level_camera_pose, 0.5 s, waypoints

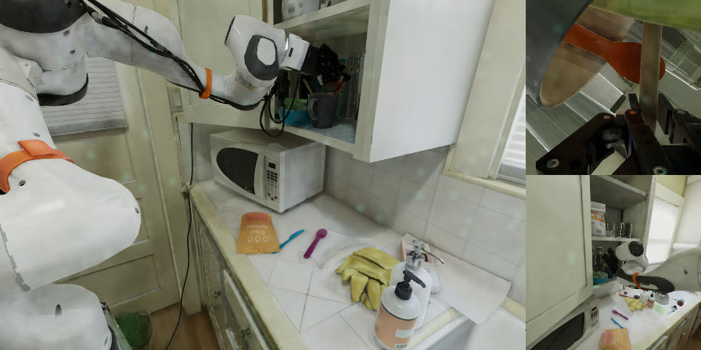R 235 14 788, 91 31 28, 6 -77 64, 18. Camera 530, -1 38 93, 100 2 0
R559503447591531528506423564018

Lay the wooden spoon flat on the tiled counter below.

R551495433600504498504409541000
